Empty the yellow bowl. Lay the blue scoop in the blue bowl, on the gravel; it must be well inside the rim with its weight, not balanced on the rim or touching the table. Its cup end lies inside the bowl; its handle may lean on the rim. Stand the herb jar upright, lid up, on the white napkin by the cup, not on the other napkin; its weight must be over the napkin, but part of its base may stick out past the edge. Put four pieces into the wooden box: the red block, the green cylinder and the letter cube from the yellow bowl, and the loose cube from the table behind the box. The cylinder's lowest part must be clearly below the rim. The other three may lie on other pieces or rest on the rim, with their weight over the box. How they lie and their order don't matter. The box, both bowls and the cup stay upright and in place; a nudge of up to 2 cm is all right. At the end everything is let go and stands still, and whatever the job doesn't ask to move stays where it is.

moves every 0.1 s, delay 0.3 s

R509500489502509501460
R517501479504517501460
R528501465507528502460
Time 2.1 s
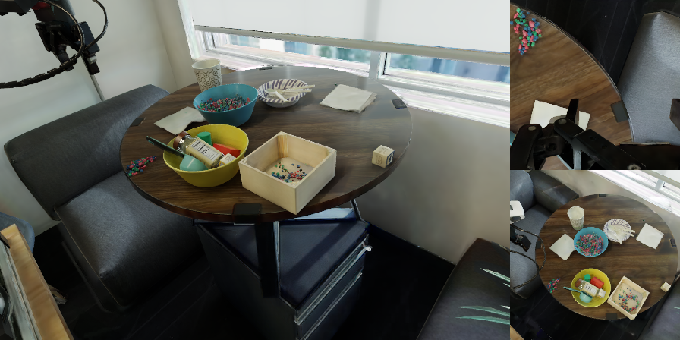C537 R394549422498600501412498548088e352450314

R535499455511535502460
R538498449513540502466
R538497446513542502476
R537498445513542502487
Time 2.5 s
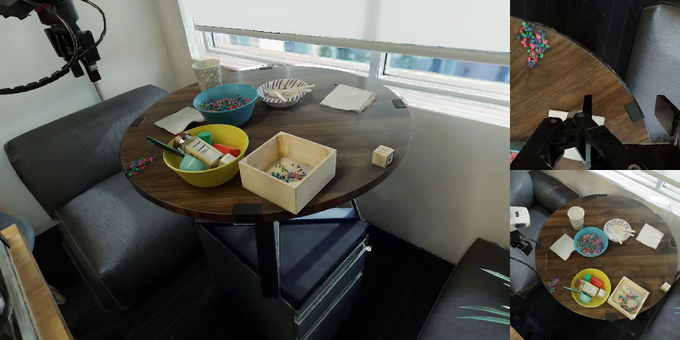C537 R399551417497600503421495561059e350450311

R536498446513543501500
R536499447513543501500
R536499448513543501500
R536499448513543501500
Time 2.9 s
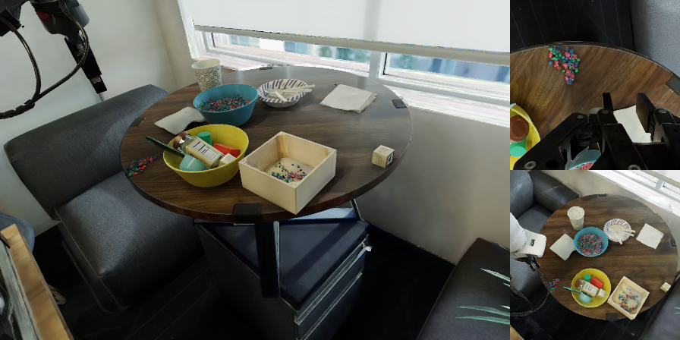C537 R412551402497599514451486586030e343452301

R537499449513543501500
R535502454513543501500
R532505460513543502500
R526514474512539501500
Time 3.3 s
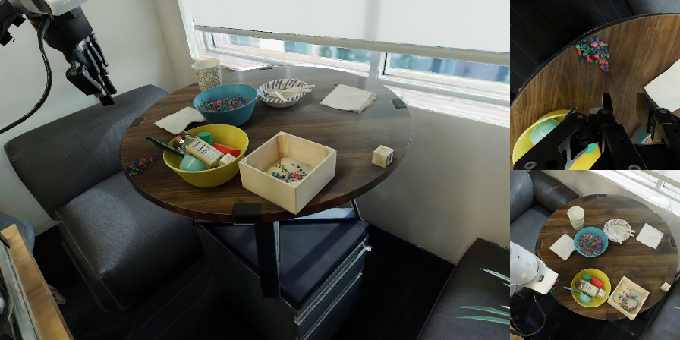C537 R422551388503597523486477596030e335455296

R522522485510535501500
R514522494507524501500
R508518499504514500500
R506513502502508500500
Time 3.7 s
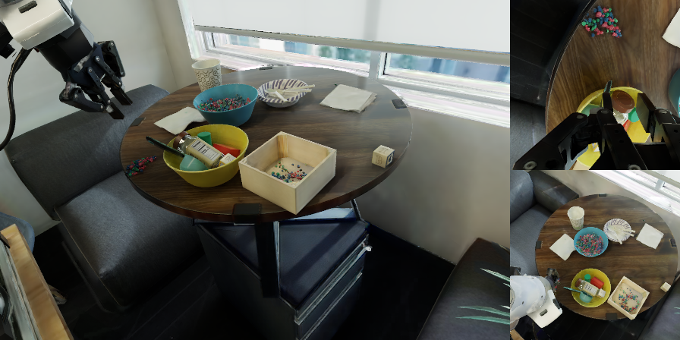C537 R433553375513594532529466589030e327458295

R506510504501505499500
R505507504501503499500
R504504503
R503502503
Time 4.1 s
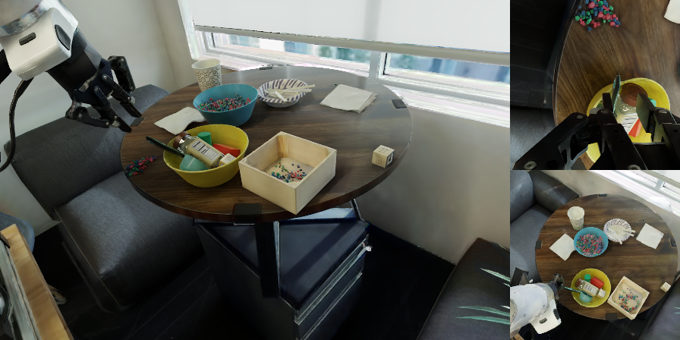C537 R435559374517593533542463583030e328457297

R503501503
R503500503
R502500503
R502501502
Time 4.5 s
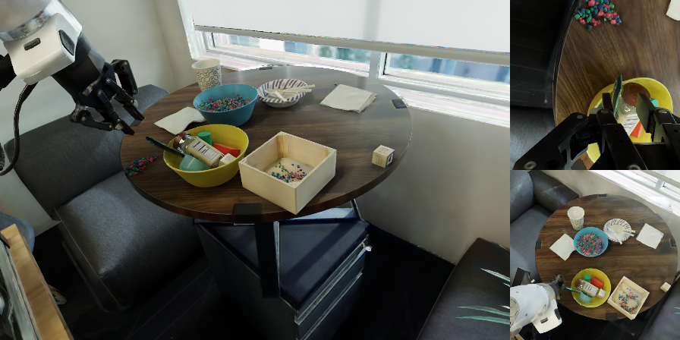C537 R436560374517593533542463583030e330456298

R501501501
hold
hold
hold
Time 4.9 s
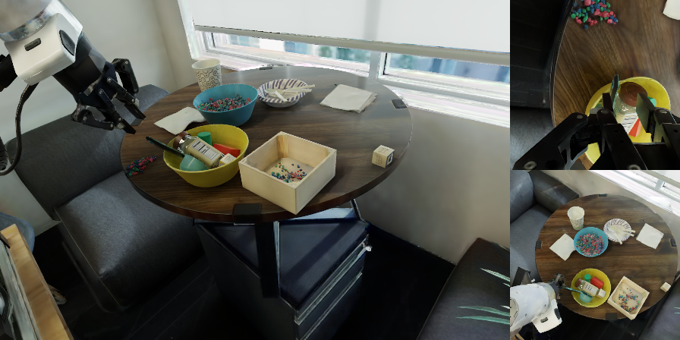C537 R436560375518592534543462582030e330456298

hold
R500505502501501500500
R500510504501502500500
R501516506
R501519508
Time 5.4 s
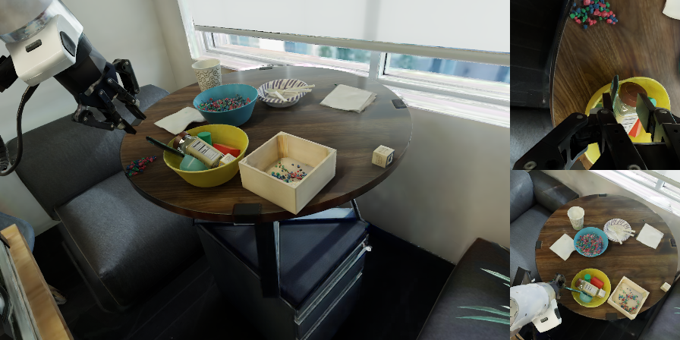C537 R436560375518592534543461582030e330456298

R501520510
R502520511
R502514509
R502513508
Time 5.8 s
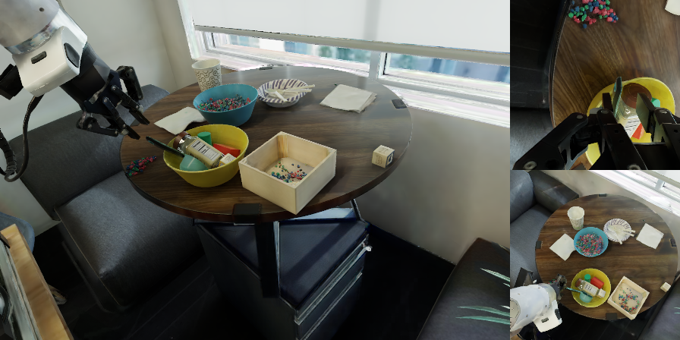C537 R437564376520592534545461580030e333455300

R502511507
R503510508
R502507506
R503507506
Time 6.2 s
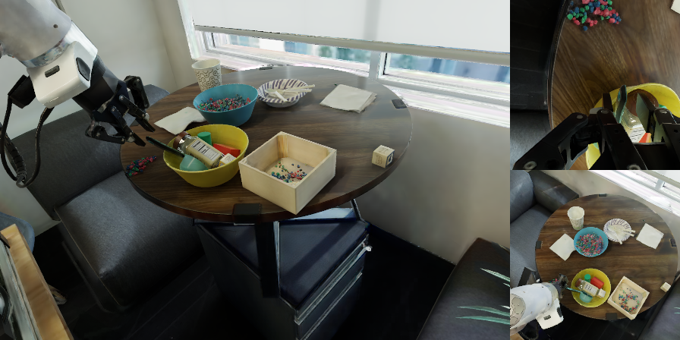C537 R437569378520592534546461580030e338453302

R503507506
R504507507
R504508507e514497510
R504506506e511497509
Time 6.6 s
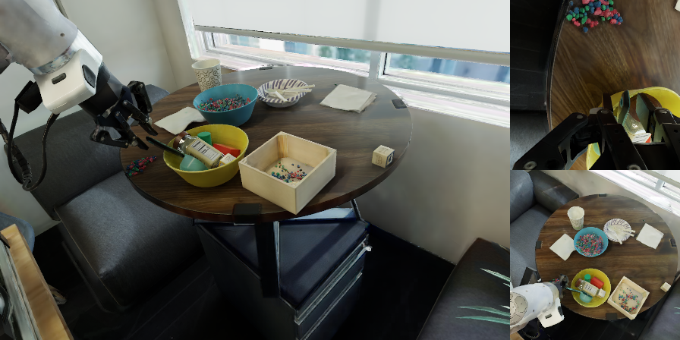C537 R437572379520592533546461580030e342452304

R504503505
R504500505
R504498504
R504497503
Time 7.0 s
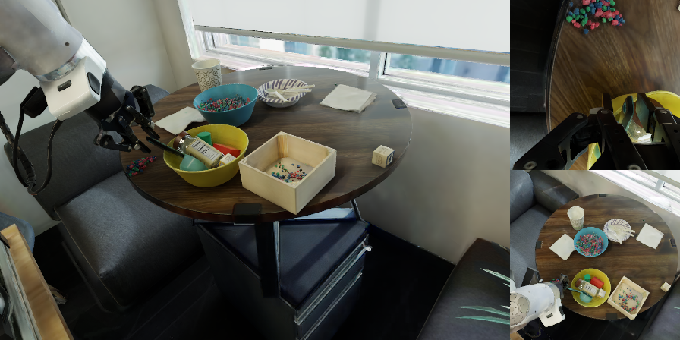C537 R437574379519592534547461579030e344451306

R503498503500498500469
R502499501500499500469
R501500500500499500472
R500501499500500500482
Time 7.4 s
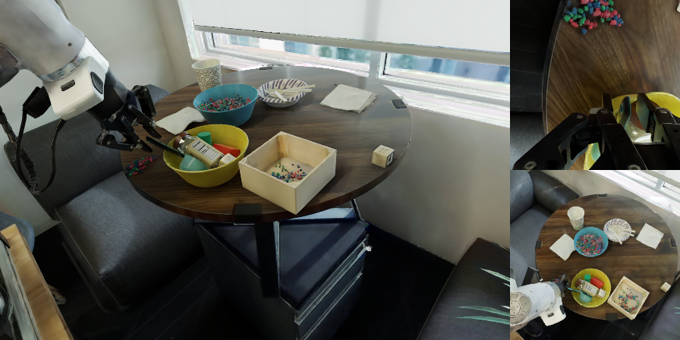C537 R438574380519592534545461580029e345451307

R499500499500500500493
R499500499500500501495
R499500499500500501495
R499500499500500501495
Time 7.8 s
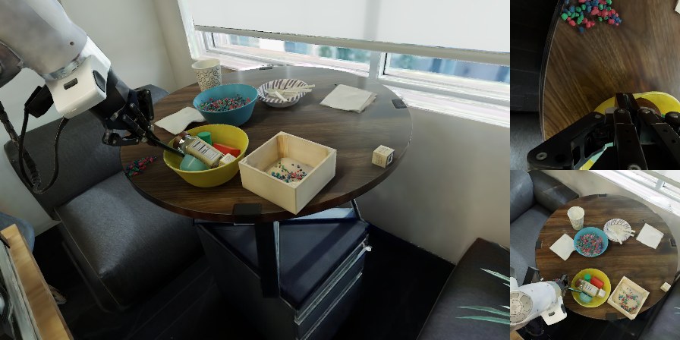C537 R439574381519592534544460580005e346451307

hold
hold
hold
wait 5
R497487496
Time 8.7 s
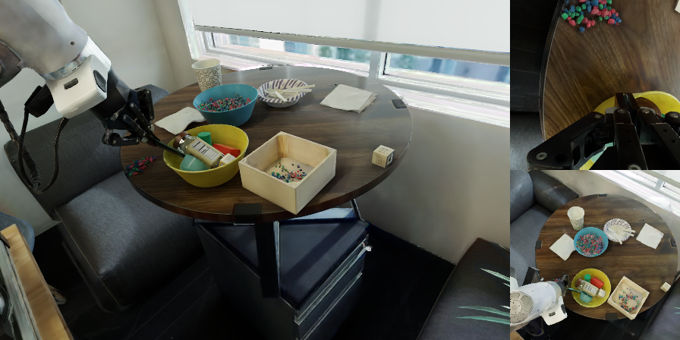C537 R439574380519592534545461580005e345451307

R495474493
R494458489
R493446487
R494436490500495494495
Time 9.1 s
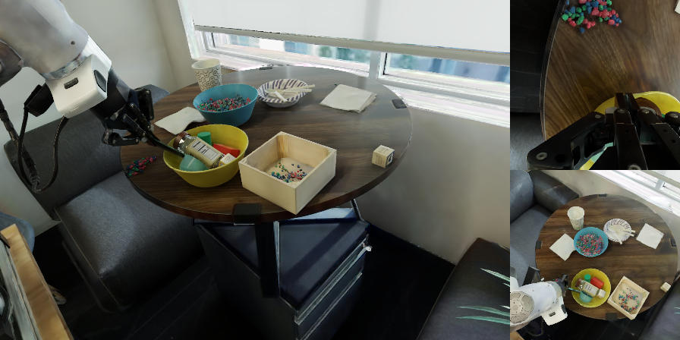C537 R438573380518592535545461580005e344451306

R494431493501489492495
R500440513501480488495
R506452530502471486495
R512477549502468487495
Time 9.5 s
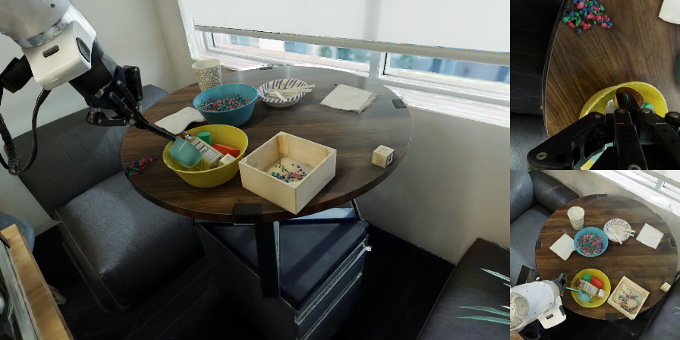C537 R438562378515592536543461581005e334454302

R516498563502468488495
R521512572502470489495
R527520579502471489495
R529522581502472489495
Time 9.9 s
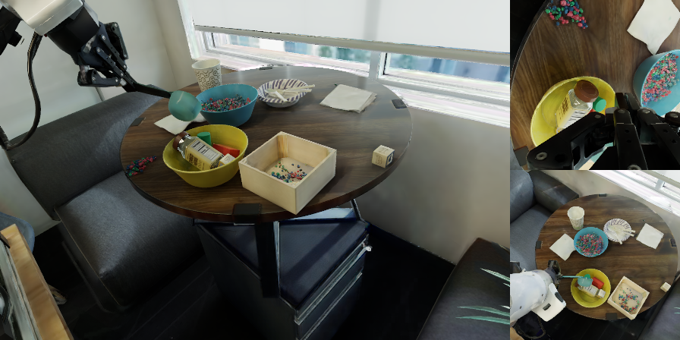C537 R437545384517589542518455587005e328457295

R531522582502472488495
R531526578503471487495
R529530573503471486495
R525538556503474487495
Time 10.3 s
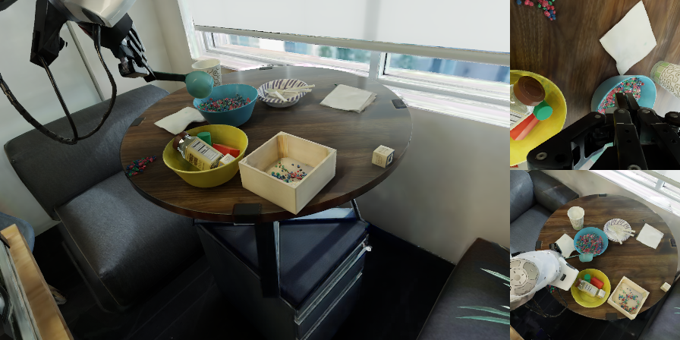C537 R440549405509586550482452586005e350451303

R521543540502478488495
R517543524501487490495
R513540514500493493495
R510534509500498494495
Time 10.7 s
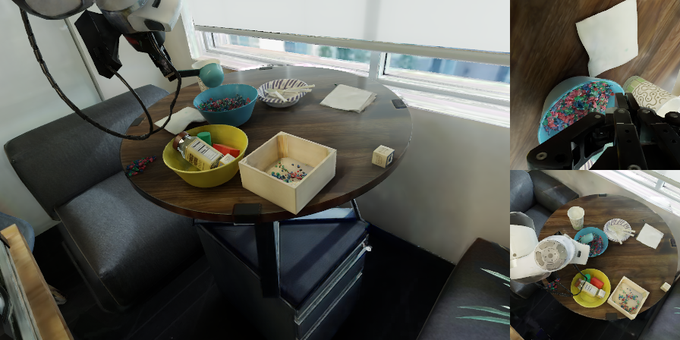C537 R445557423501584555454452574005e365451319

R508530507500500495495
R508525506500501495495
R507521505499502495495
R507514504499502495495
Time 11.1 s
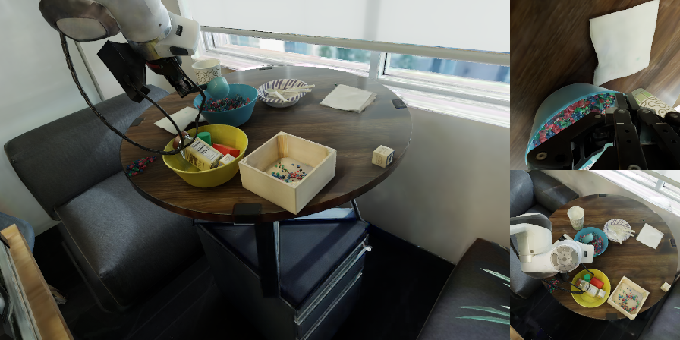C537 R447569426498583556445453569005e372453329

R506508504499502495495
R506503504499502496522
R505503503498502496522
R505502503498502496521
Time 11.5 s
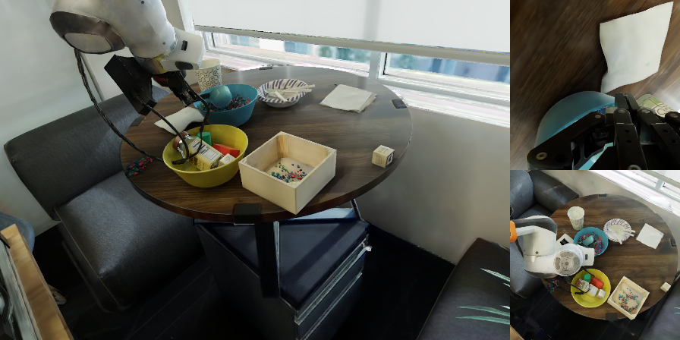C537 R448575427499582557444452568005e374454333

R505503502498502496511
R504503502498502497500
R503502501
R502501500
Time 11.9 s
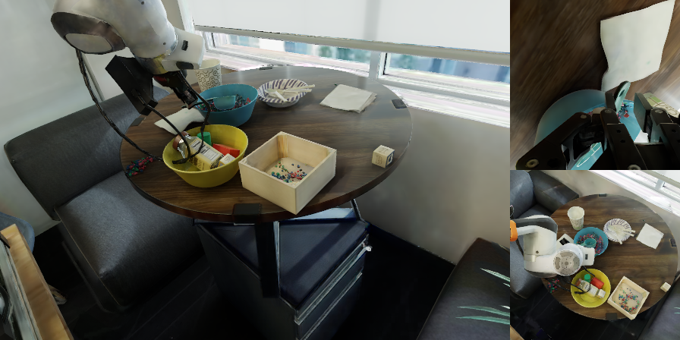C537 R448575427500582557444453568026e374454334

hold
hold
hold
hold
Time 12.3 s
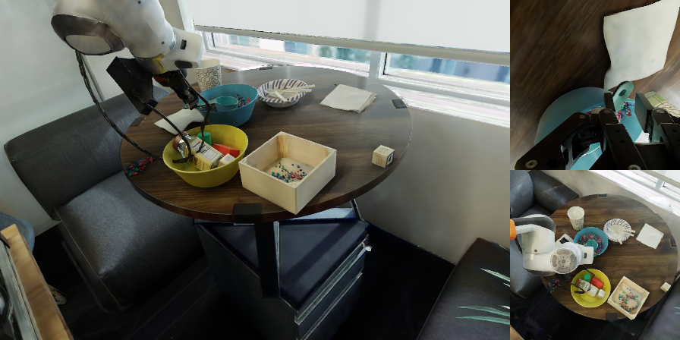C537 R449575428503583555443455569027e374455335

hold
hold
hold
hold
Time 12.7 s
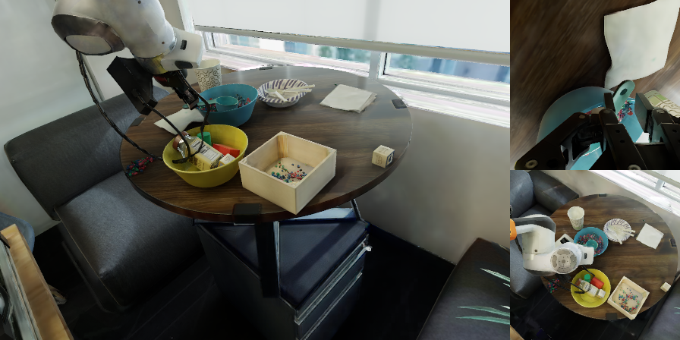C537 R449575428503583555444455570027e374455335

hold
R499485495497497499500
R500471490494494499500
R504461475486488498515
R507456460481484498515
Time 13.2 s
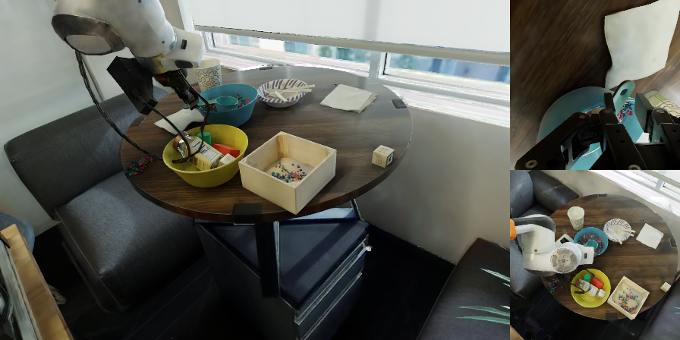C537 R449575428503584555444456570027e374454334

R513465440477481498513
R518476426475481498500
R520490422474481498500
R520499423473480497500
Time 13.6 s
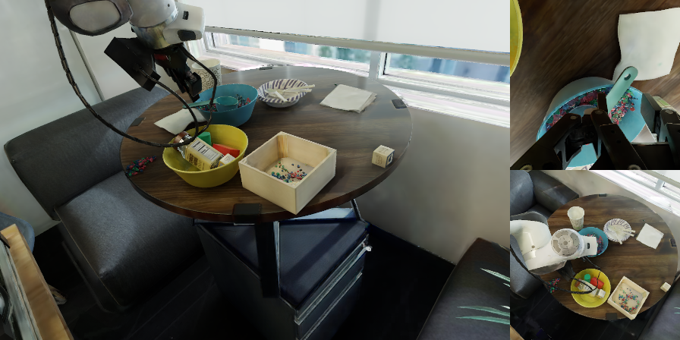C537 R452567422501591541433470568041e373453329

R514513441476482498500
R509523458479483499500
R503524476486487501500
R501522488491491502500
